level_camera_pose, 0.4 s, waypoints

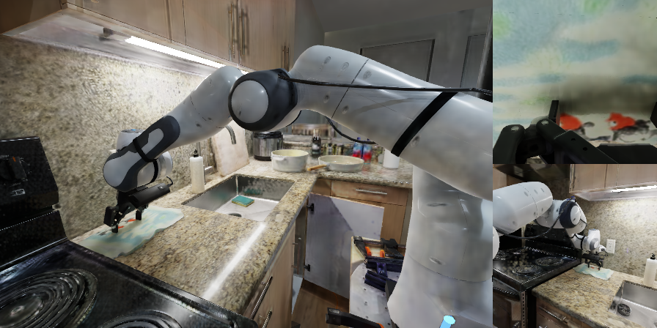R -419 382 679, -25 96 10, -38 -1 -92, 88. Camera 392, 0 24 97, 100 2 0
R395596420475596510462499408088

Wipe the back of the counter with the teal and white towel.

R404599436477597509462500407088
